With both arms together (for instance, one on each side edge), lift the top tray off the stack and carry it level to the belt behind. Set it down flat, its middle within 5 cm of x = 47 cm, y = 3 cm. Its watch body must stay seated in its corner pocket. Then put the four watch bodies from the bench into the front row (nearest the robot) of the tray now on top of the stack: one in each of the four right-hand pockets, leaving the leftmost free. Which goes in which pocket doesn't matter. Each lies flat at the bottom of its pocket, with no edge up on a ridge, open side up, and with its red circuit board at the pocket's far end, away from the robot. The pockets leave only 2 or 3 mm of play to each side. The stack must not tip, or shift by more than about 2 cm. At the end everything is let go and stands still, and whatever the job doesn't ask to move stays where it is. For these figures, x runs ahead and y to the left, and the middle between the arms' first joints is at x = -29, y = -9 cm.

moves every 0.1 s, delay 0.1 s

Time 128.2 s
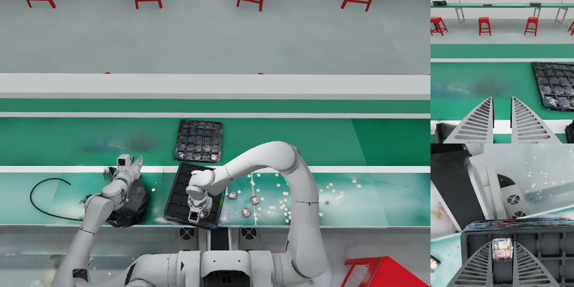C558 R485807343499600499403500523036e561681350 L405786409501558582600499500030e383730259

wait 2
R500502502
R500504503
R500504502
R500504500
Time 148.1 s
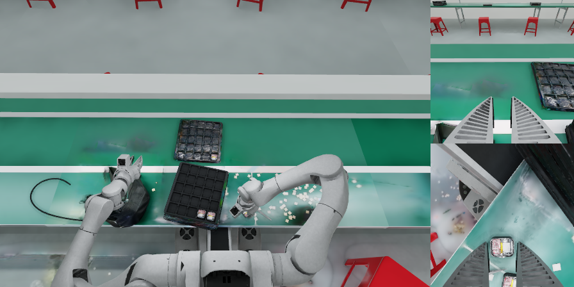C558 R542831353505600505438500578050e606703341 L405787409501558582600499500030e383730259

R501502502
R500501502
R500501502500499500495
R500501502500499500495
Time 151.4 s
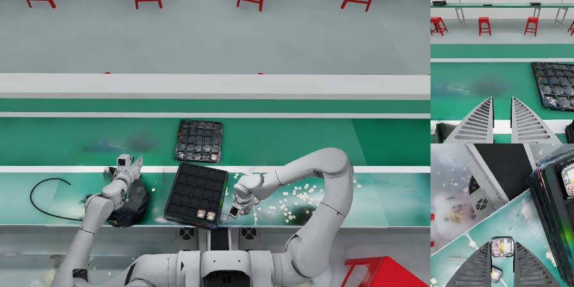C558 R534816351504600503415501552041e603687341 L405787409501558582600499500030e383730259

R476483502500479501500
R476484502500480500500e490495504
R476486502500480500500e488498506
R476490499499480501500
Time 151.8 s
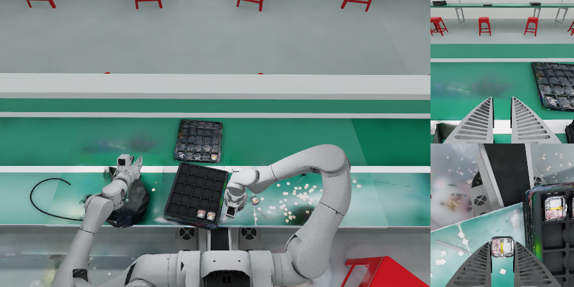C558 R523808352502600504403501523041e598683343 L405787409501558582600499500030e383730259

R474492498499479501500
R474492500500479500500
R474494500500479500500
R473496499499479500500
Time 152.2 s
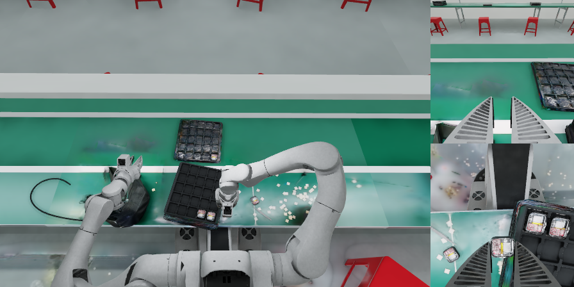C558 R514804351500600503400500499041e592681345 L405787409501558582600499500030e383730259

R473499498499479500500
R473501499500479500500
R473502498500479500500
R471503498499479501500
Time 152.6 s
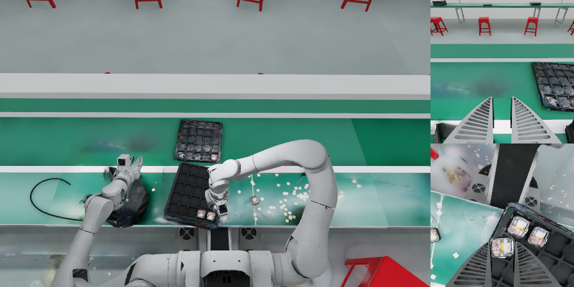C558 R503802351499600503404500470041e583682348 L405787409501558582600499500030e383730259

R471504497499479501500
R472504497500479501500
R472504497500479500500
R472504497500480500500
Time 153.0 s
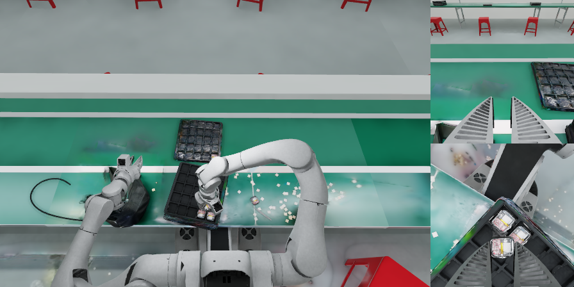C558 R492803350497600503417499445041e573685350 L405787409501558582600499500030e383730259

R471504497500479501500e473519504
R472505497500479501500e473521503
R473506496499480500500
R473505496500480500500
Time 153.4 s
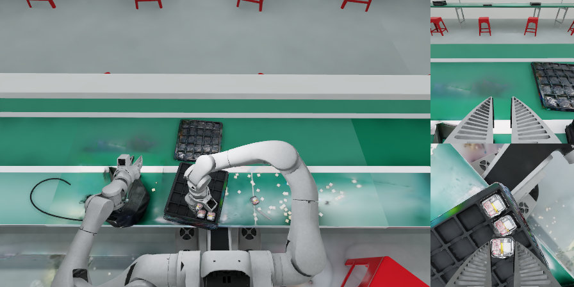C558 R481803350495600503436499423041e562690351 L405787409501558582600499500030e383730259

R473506496500479500500
R476506496500481500500
R485506496500488500500
R489506496500490500500
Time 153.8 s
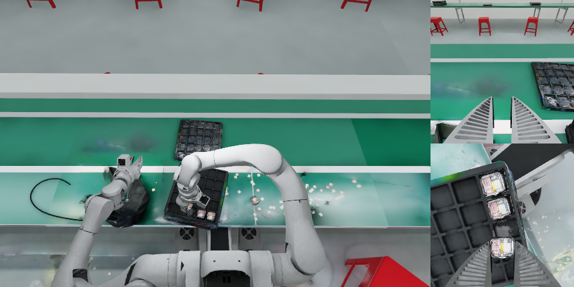C558 R471804350493600502457499410041e551695351 L405787409501558582600499500030e383730259

R488506497500490500500
R489506497500491499500
R492506497500492499500
R494505497499493500500
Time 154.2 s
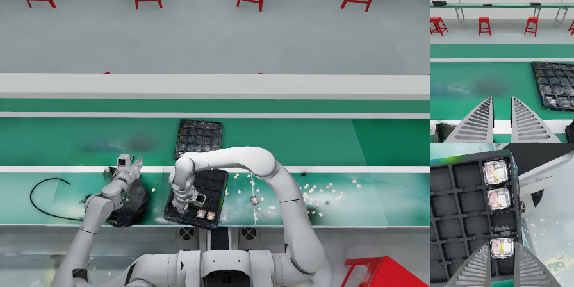C558 R466805350493600502469500405041e545699349 L405787409501558582600499500030e383730259

R497504497499496500500
R499505498
R498506499500497499500
R497507500500496500500
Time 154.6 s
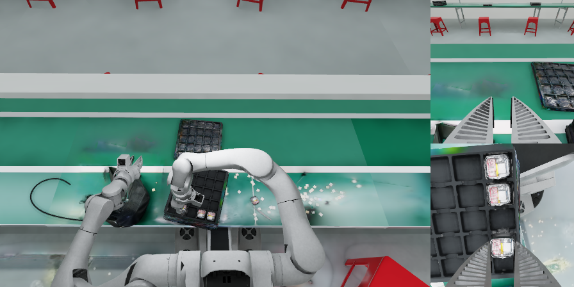C558 R464806349492600502474500404041e543701349 L405787409501558582600499500030e383730259

R497506498500497500500e495498498
R499506498e495494498
R499502502
R500501503
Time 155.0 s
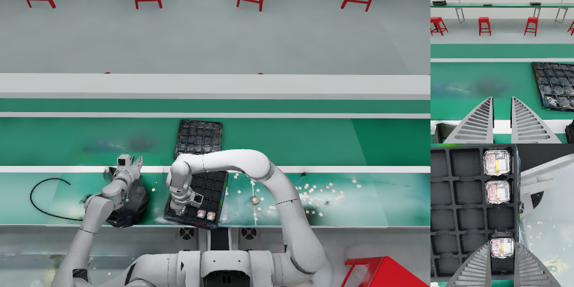C558 R463808348492600501476499403041e542701348 L405787409501558582600499500030e383730259

R501501502
R501501502
R501502502
R501501501
hold
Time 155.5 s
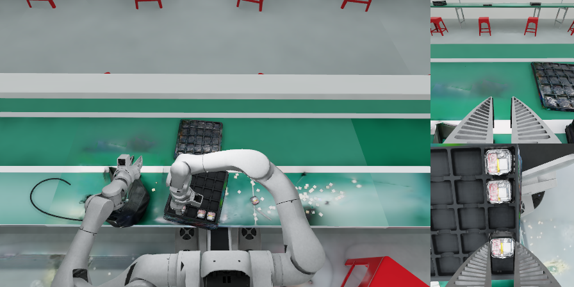C558 R463808349492600502477500403041e541700348 L405787409501558582600499500030e383730259

hold
R500502501
R500503501
R500504500
R500505498
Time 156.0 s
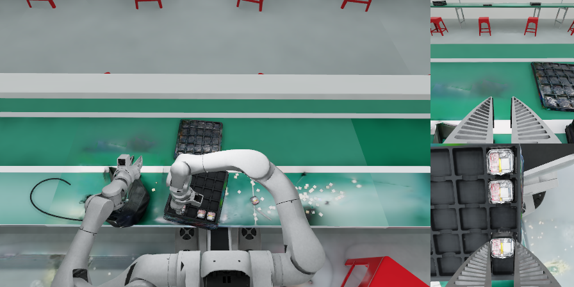C558 R463808349492600502477500403041e541700348 L405787409501558582600499500030e383730259

R500505498
R500504498
R500503498e498496499
R500502498e498495499
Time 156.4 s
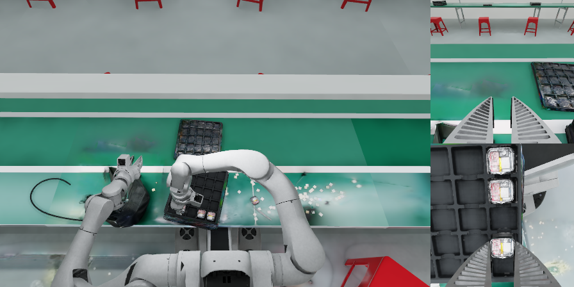C558 R463810349492600502477500403041e542701348 L405787409501558582600499500030e383730259

hold
hold
hold
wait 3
R500500499500500500514
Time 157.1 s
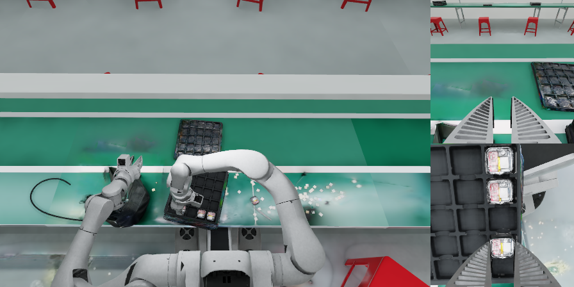C558 R463810349492600502477500403041e541700348 L405787409501558582600499500030e383730259

R500500500500500500512
R500500500500500500508
hold
hold
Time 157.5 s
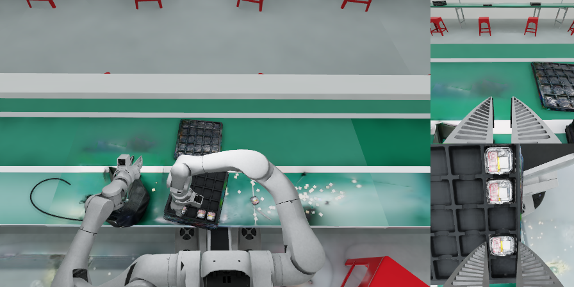C558 R463810349492600502477500403051e542700348 L405787409501558582600499500030e383730259

hold
R502495501
R504491501
R513488502499506500500
R523487504498512499500
R527490508499517500500
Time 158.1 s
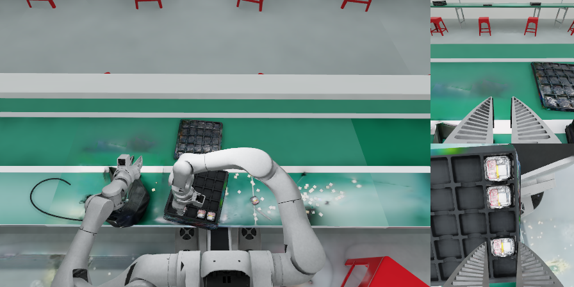C558 R467807349493600501472499404051e545697349 L405787409501558582600499500030e383730259

R528492509499519500500
R528494509499519500500
R528496509499519500500
R529497508499520500500
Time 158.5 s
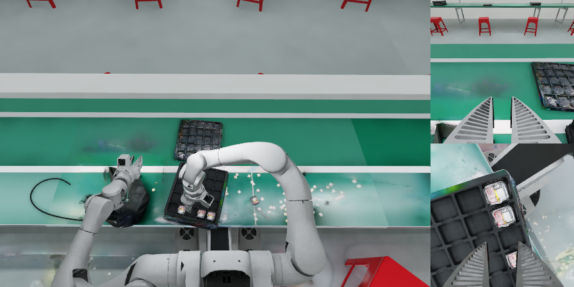C558 R477805351494600501448497415051e557690351 L405787409501558582600499500030e383730259

R529497508499520500500
R528497508499519500500
R529497508499520500500e534500499
R529498508499520500500e534502498
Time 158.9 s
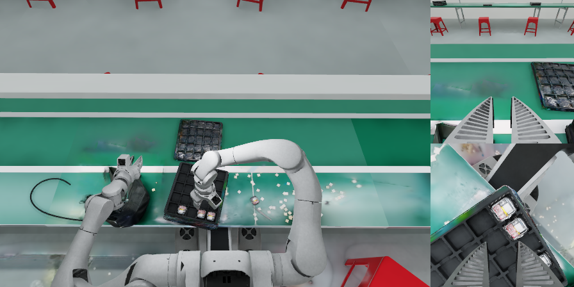C558 R489804355494600501427496432051e569687351 L405787409501558582600499500030e383730259

R529499505498520500500
R529500504498520500500
R529498507499520500500
R529498507499520500500
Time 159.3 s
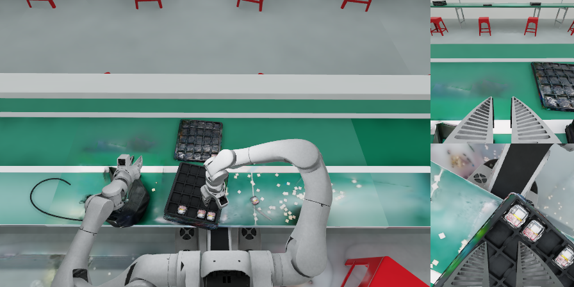C558 R500804357495600500411495455051e582686349 L405787409501558582600499500030e383730259

R529497507499519500500
R529498506499519500500
R529498506499520500500e529503489
R529500506499520499500e527504489
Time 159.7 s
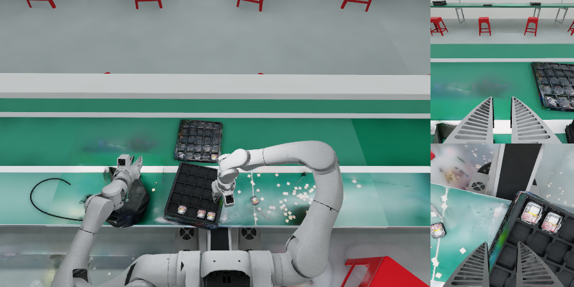C558 R511803360495600500402495481051e593685345 L405787409501558582600499500030e383730259

R529502505498520499500
R529504505499520500500
R528504506499520500500
R527506505499520500500
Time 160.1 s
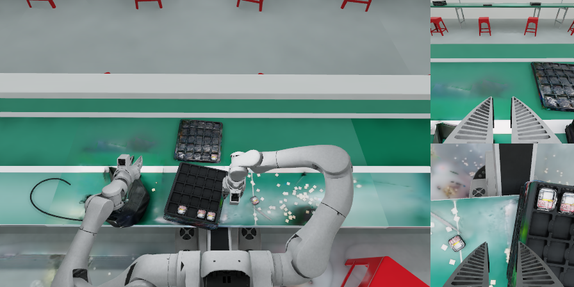C558 R524805363496600500401496512051e604687340 L405787409501558582600499500030e383730259

R528508506499520500500
R527510505499520500500
R525511505499520500500
R523513504499520500500
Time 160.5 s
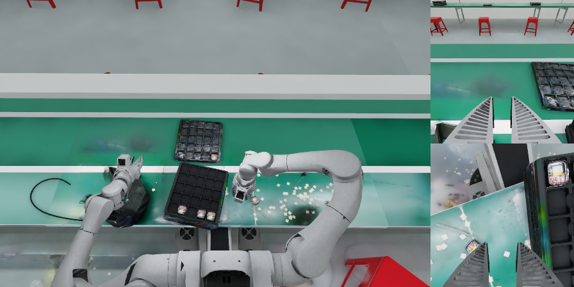C558 R534808366497600500407497536051e610689336 L405787409501558582600499500030e383730259

R523515503499519500500
R523518502499519500500
R522519502499520500500
R521520501499520500500
